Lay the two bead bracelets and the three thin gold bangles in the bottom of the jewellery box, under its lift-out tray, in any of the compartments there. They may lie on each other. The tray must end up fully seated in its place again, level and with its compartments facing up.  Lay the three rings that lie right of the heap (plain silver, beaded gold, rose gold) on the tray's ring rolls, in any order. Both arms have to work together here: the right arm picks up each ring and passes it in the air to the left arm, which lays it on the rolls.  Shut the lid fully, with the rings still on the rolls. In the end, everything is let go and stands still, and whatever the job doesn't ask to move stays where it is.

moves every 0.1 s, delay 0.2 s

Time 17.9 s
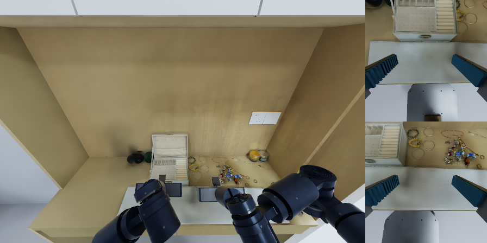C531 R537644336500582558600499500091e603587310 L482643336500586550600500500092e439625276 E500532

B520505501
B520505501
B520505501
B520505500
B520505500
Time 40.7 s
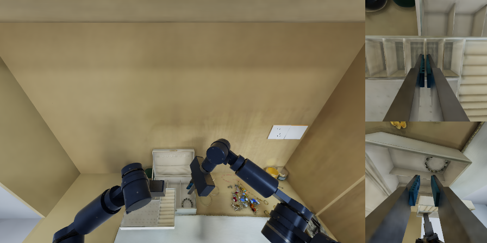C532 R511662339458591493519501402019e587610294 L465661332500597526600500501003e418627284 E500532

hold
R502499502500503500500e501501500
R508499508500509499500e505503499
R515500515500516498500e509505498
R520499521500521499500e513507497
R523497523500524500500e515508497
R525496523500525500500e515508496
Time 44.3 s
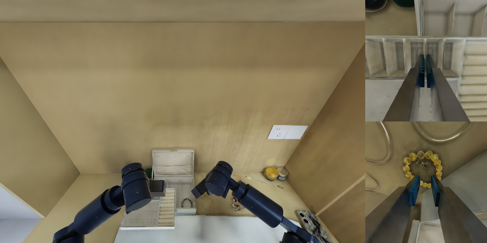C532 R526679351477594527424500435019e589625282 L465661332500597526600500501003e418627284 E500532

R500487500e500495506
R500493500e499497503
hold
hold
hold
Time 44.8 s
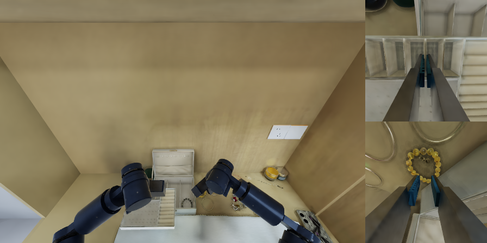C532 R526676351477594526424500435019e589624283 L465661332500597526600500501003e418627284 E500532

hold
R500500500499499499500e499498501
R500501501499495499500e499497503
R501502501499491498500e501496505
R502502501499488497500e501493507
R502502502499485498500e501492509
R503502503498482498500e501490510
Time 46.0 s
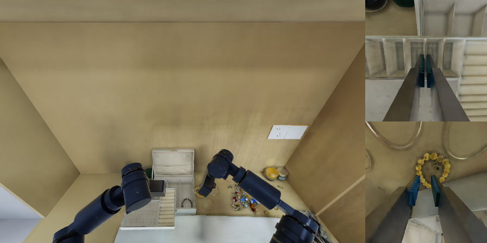C532 R528677352473596510466500406019e590616291 L465661332500597526600500501003e418627284 E500532

R499494503500483502500e500488510
R499494503500485503500e499488509
R499494502500488503500e501491507
R499495501500491502500e500493505
R499496501500495501500e500496503
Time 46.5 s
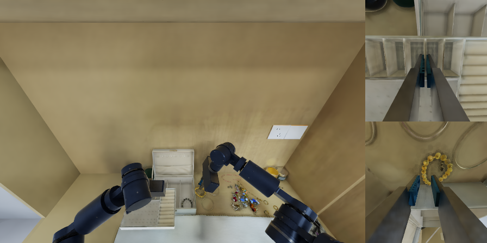C532 R528675353467594501497500400019e590611295 L465661332500597526600500501003e418627284 E500532

Re500498501
hold
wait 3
R501503500e500501499
R501509501e500502498
R501510501e500502498
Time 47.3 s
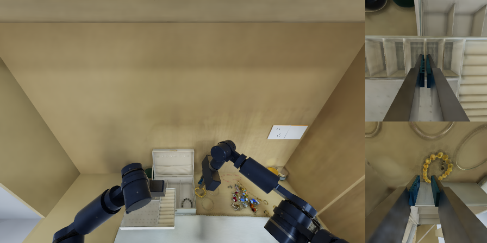C532 R528674354466594499501500400019e590609296 L465661332500597526600500501003e418627284 E500532

R501504500e501502499
hold
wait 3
R500504500e500502499
R500510499e500504497
R500511498e501504497
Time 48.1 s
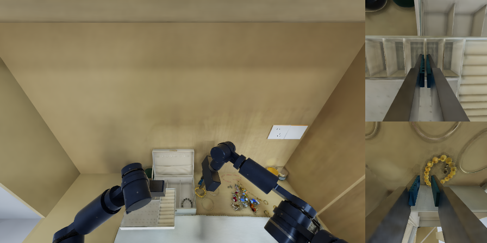C532 R528677355466594500501500400019e590610296 L465661332500597526600500501003e418627284 E500532

R500505499e502503498
hold
hold
hold
hold
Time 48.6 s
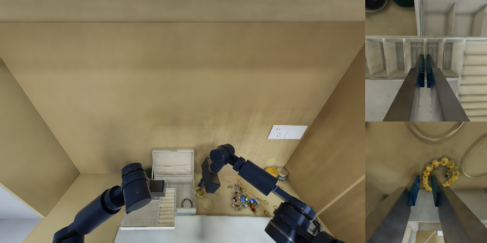C532 R528680354466594500501500400019e590610295 L465661332500597526600500501003e418627284 E500532

R500500500500500500480
R500500500500500500480
R500500500500500500493
R500500500500500500493
R500500500500500500493
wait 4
R500487498e503499501
R503459494499502499493e508495505
R508441491498504498493e510490509
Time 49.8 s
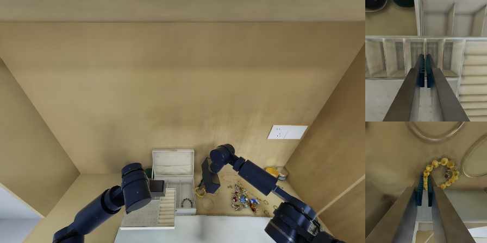C532 R528678353466594499502500400007e590610296 L465661332500597526600500501003e418627284 E500532

R509452492500502498493e508491508
R505480497e504496503
R501497500
hold
hold
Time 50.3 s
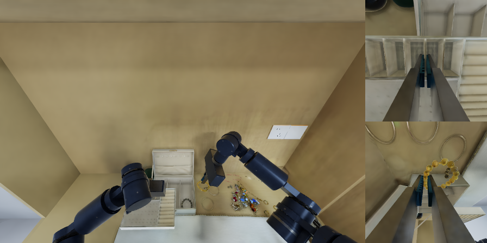C532 R530660351468595500498500400007e592608297 L465661332500597526600500501003e418627284 E500532

hold
R487502492500501499493e493502497
R457505475501503500493e479510489
R435504460501504503493e470515482
R446502464501502503493e475512484
R477500484e489505493
R496500496
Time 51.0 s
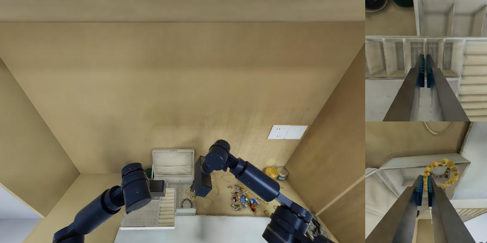C532 R510661337466594502493500400007e585612293 L465661332500597526600500501003e418627284 E500532

hold
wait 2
R500515501499506496493e494501497
R502542501498515489493e482501491
R503544500498515488493e480501490
R501519499499507495493e490500495
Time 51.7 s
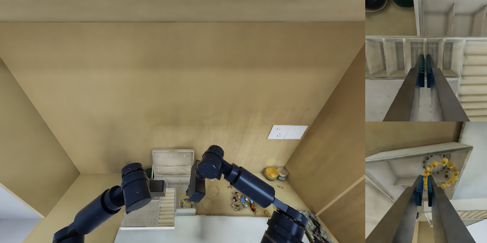C532 R510670338474596505481500402007e581613291 L465661332500597526600500501003e418627284 E500532

R500503499
hold
hold
hold
R500499500500500500514
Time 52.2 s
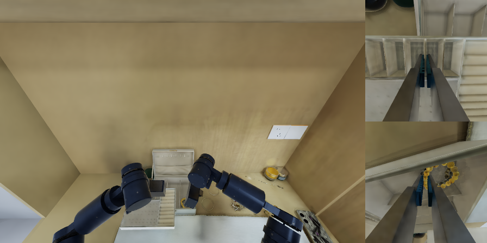C532 R510675337479598505475500403007e577613289 L465661332500597526600500501003e418627284 E500532

R500498500500500500512
hold
hold
hold
hold
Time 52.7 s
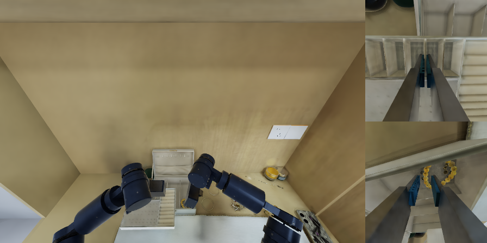C532 R509675337479598505475500403019e577613289 L465661332500597526600500501003e418627284 E500532

R501487500e500496503
R504463499e502490509
R506460499e503489510
R503481500e501494505
R500496501
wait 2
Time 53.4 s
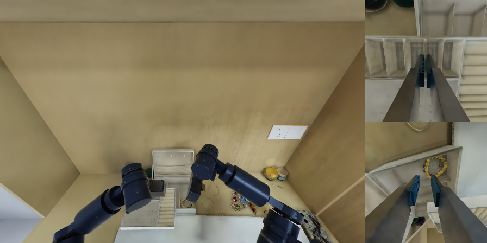C532 R511663337479598505475500403019e578610292 L465661332500597526600500501003e418627284 E500532

hold
R502500502500501500500e501500500
R507500509500507499500e501498502
R512500518500515499500e502496504
R518499526500521499500e502494505
R523499531499525498500e502492507
R527498535499529499500e503490508
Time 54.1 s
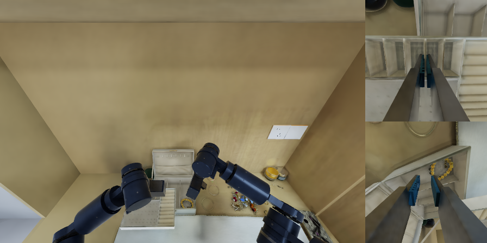C532 R516663343481598509455499411019e579609293 L465661332500597526600500501003e418627284 E500532

R530497536500531499500e504491508
R533497536501532499500e504490508
R534496534501533500500e505490508
R534497531501531500500e504489508
R532496527501528500500e503489507
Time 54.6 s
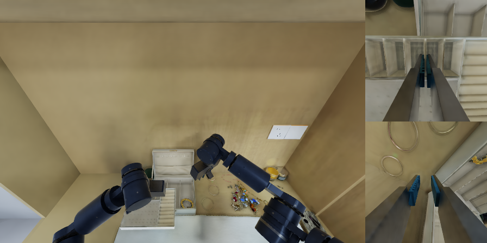C532 R533662362491598517412500453019e581604297 L465661332500597526600500501003e418627284 E500532

R529496523501525500500e502490506
R525497518501521500500e502491505
R518497513501516500500e502494504
R510498507500509500500e501496502
R504499502e500498501
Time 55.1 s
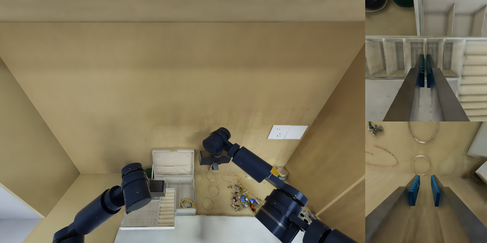C532 R547661374499598520400500496019e582600300 L465661332500597526600500501003e418627284 E500532

hold
hold
hold
hold
R500500500500500500540
R500500500500500500540
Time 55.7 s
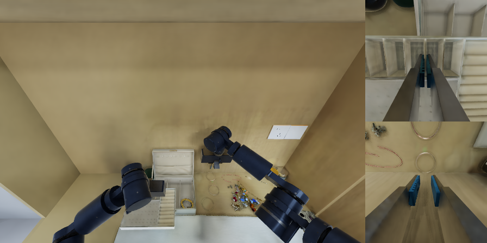C532 R548661374500598520400500499019e582599300 L465661332500597526600500501003e418627284 E500532

R500500500500500500529
R500499501500500500507
R500500500
hold
hold
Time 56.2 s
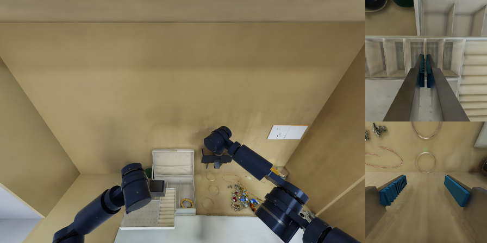C532 R548660375500598521400500499065e582599300 L465661332500597526600500501003e418627284 E500532

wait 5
R499511502e498502498
R498536504e494505495
R499552504e491508493
R502542502e493506494
R501517500e498504497
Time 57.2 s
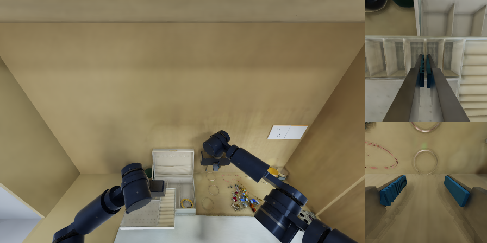C532 R548673377500598521400500500065e581600299 L465661332500597526600500501003e418627284 E500532

R499503499
hold
hold
hold
R500501500e502503499
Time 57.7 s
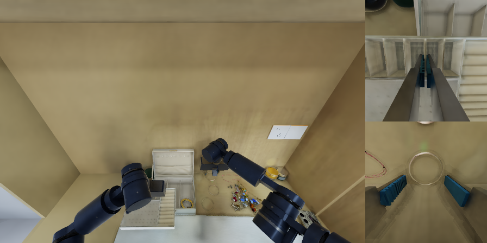C532 R548679376500598520400500499065e579601298 L465661332500597526600500501003e418627284 E500532

R500505498e501505498
R499506497e501506497
R499504499e501503498
hold
hold
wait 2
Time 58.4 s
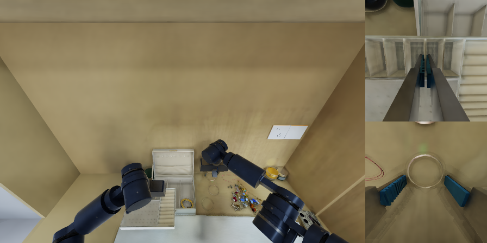C532 R548680376500598521400500499065e579602298 L465661332500597526600500501003e418627284 E500532

hold
R500501500
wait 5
R500501500
hold
hold
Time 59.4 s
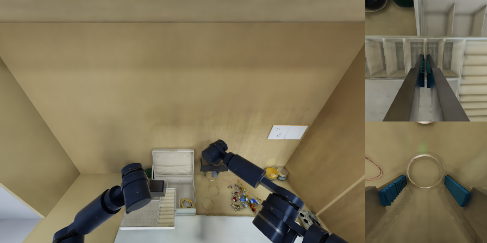C532 R548681376500598521400500499065e578602298 L465661332500597526600500501003e418627284 E500532

hold
hold
hold
R500501500
hold
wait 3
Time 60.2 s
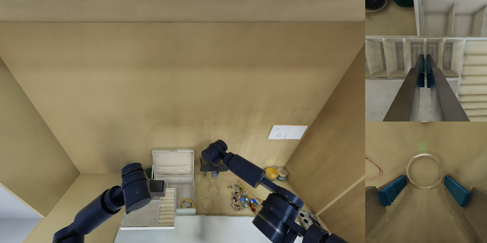C532 R548681376500598521400500500065e578601298 L465661332500597526600500501003e418627284 E500532

R500500500500500500484
R500500500500500500484
R500500500500500500494
R500500500500500500494
R500500500500500500494
R500499500500500500504
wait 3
R497497498500497500500e503502500
R490488495499489501500e505502500
R483477490498481501500e507501502
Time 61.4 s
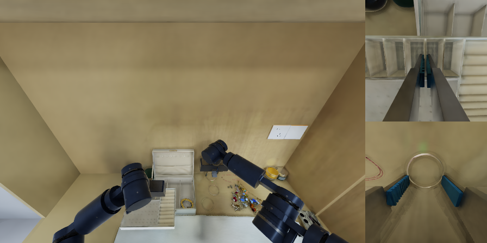C532 R547680376499598521400500497055e579602298 L465661332500597526600500501003e418627284 E500532

R479468485499474501500e509501502
R478465479499469500500e510501502
R481466475499468500500e509499503
R485468475499470500500e509499503
R491475479500476499500e506499502
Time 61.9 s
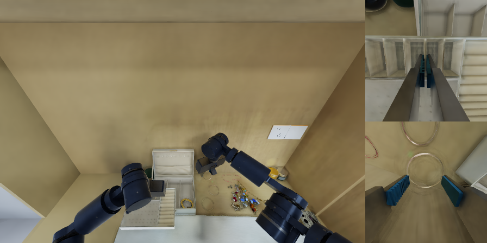C532 R536664366489598515415498447055e583602299 L465661332500597526600500501003e418627284 E500532

R496486486500485499500e504500501
R499495495500495500500e502499501
hold
hold
hold
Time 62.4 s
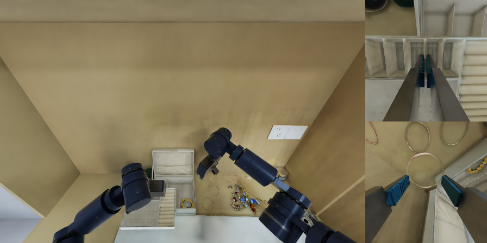C532 R534657359486598512430499428055e585602299 L465661332500597526600500501003e418627284 E500532

hold
R497499499500498500500e498498500
R487499495500490500500e493495501
R476499489500482500500e488492501
R467497485500476500500e483489500
R462496482500472501500e480486500
R461496480500471502500e480486499
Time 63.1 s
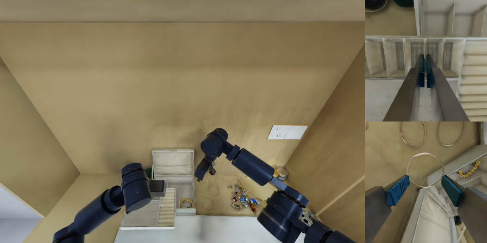C532 R525657355484598508451499413055e581600299 L465661332500597526600500501003e418627284 E500532

R464496481501472501500e480487498
R469495482501476501500e482488498
R476496486501482502500e487491498
R486498492501489501500e493495499
R495499497500496500500e497497499
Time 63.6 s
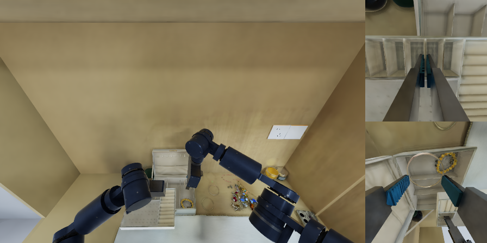C532 R507655345479598500497500400055e572594299 L465661332500597526600500501003e418627284 E500532

hold
hold
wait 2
R498519501e497506496
R497556501e491516487
R499562499e490518486
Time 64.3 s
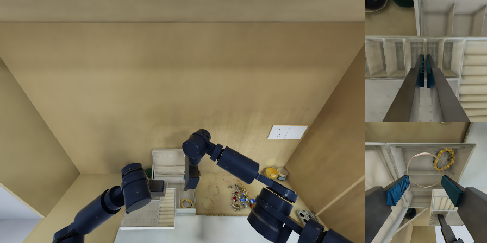C532 R506658346479598500501500400055e570594297 L465661332500597526600500501003e418627284 E500532

R500530498e495508493
R500506500
hold
hold
hold
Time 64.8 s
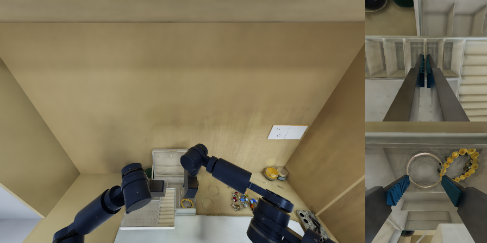C532 R506674345479598499501499400055e567598294 L465661332500597526600500501003e418627284 E500532

R499499499500500500514
R500499499500500500512
hold
hold
hold
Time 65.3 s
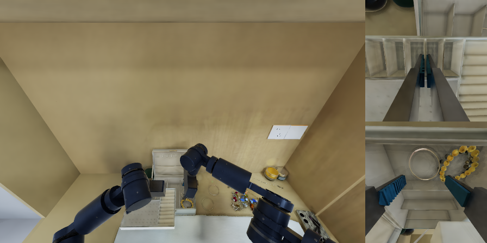C532 R505674345479598500502500400067e568598294 L465661332500597526600500501003e418627284 E500532

hold
R501488500e503498503
R503466500e510494509
R505463500e511493510
R504482501e506496505
R501496501
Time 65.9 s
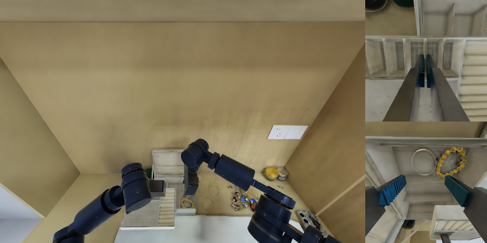C532 R506663345479598500501500400067e570597296 L465661332500597526600500501003e418627284 E500532

hold
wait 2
R508500501500499499500e506503501
R529499502500497498500e520510504
R553499503500496496500e537518506
R572499503500496494500e546520505
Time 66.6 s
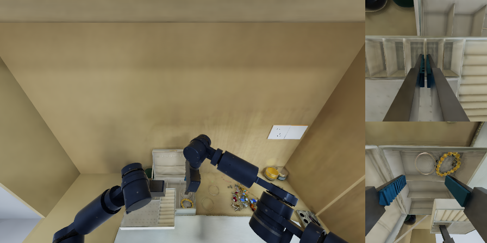C532 R511662346480598500504500400067e576598298 L465661332500597526600500501003e418627284 E500532

R577497501500496493500e548520501
R570497499500497494500e542516499
R546498499501499496500e528511498
R518500500e510504499
R503500500
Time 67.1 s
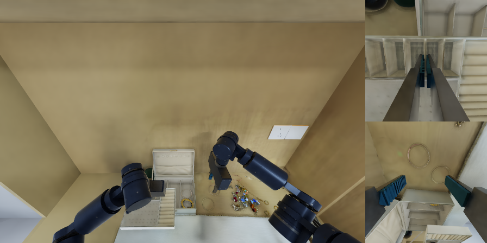C532 R547660346491600500509500400067e595606299 L465661332500597526600500501003e418627284 E500532

hold
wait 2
R498511503e498501499
R497536511e493504497
R499553516e490506495
R501543512e491504496
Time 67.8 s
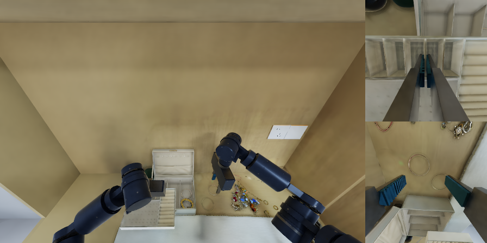C532 R546668349491600500510500400067e596608298 L465661332500597526600500501003e418627284 E500532

R501517504e496501498
R500502500
hold
hold
hold
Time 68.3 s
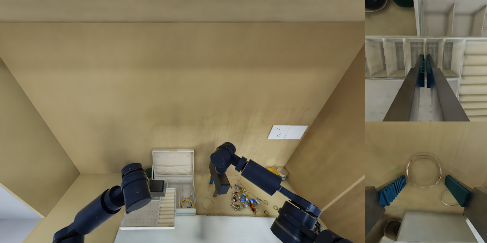C532 R546679351491600499509500400067e594610296 L465661332500597526600500501003e418627284 E500532

R500502501e499499500
R501506502e498499500
R502506502e499500500
R501502501e499499500
hold
hold
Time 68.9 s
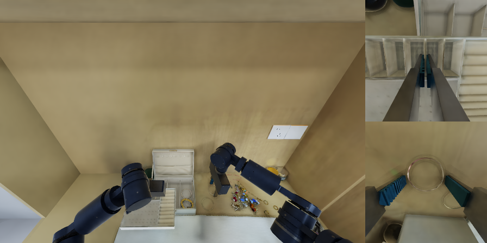C532 R547681352491600499509500400067e594609296 L465661332500597526600500501003e418627284 E500532

hold
hold
R500501500
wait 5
R500500500500500500484
R499500500500500500484
R500500500500500500493
R500500500500500500493
R500500500500500500493
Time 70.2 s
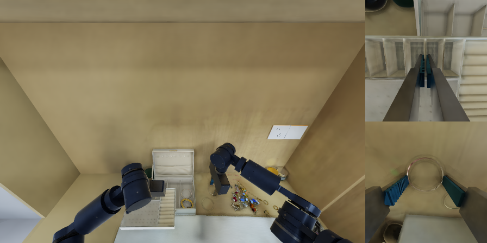C532 R547681352491600499509500400059e592608297 L465661332500597526600500501003e418627284 E500532

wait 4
R487483500e492491505
R465451498e477476511
R463446496e475474511
R481473498e488487505
R496495500
hold
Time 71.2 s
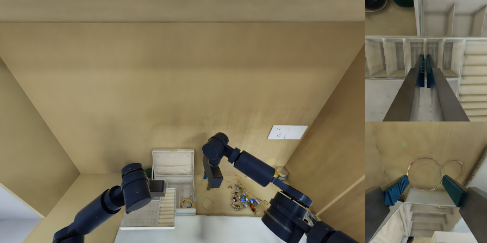C532 R535664351491600500510501401059e584601299 L465661332500597526600500501003e418627284 E500532

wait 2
R469494496500503504490e485494499
R414482485500507511490e457481495
R406478480499507511504e452478492
R455488489499502505500e475487495
R491497498500500501490
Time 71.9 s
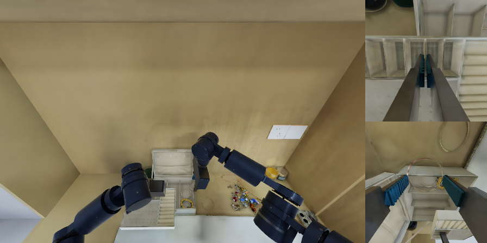C532 R508659345480598499502500400059e576597299 L465661332500597526600500501003e418627284 E500532

hold
R500500500500500500504
hold
R501516500500500500490e500508496
R504547498e500521489
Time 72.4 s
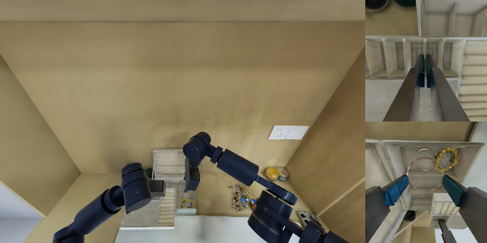C532 R506659345479598499501500400059e571596297 L465661332500597526600500501003e418627284 E500532

R505553496500500500504e501523488
R503526497e500511494
R501505499500500500490
hold
R500500500500500500504
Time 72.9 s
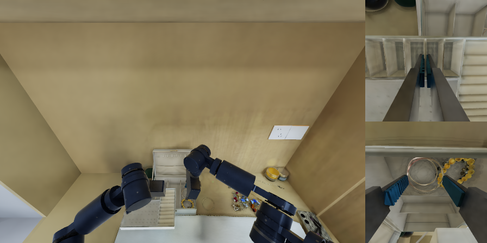C532 R508675344479598500501500400059e571602294 L465661332500597526600500501003e418627284 E500532

hold
R500500500500500500490
R499499500500500500514
R500499500500500500511
hold
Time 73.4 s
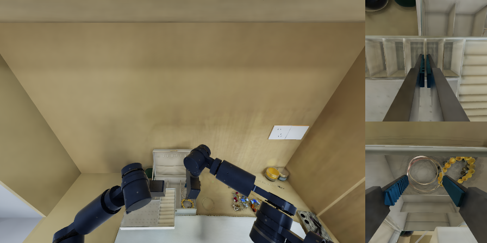C532 R508675344479598500501500400067e571602294 L465661332500597526600500501003e418627284 E500532

hold
hold
hold
R501488500e502497503
R503467500e507493508
R505464500e508492509
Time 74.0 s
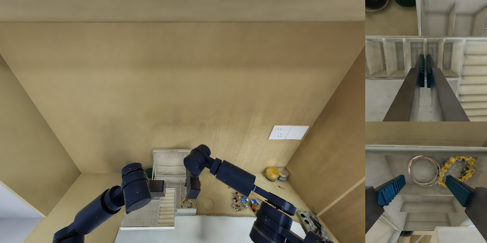C532 R508673344479598500502500400070e571601294 L465661332500597526600500501003e418627284 E500532

R503483501e504496504
R501496501
hold
hold
hold
